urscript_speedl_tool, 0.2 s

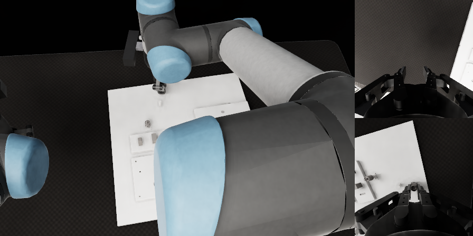R -45 714 517, 0 100 0, 9 0 100, 14. L -343 620 264, 0 100 0, 95 0 30, 42. Camera 760, 0 87 50, 100 0 0

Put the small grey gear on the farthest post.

speedl(in_tool([0.000, 0.000, 0.009, 0.00, 0.00, 0.00]), a=5) # right
rq_move(254) # right
speedl(in_tool([0.000, 0.000, 0.000, 0.00, 0.00, 0.00]), a=5) # left
rq_move(128) # left
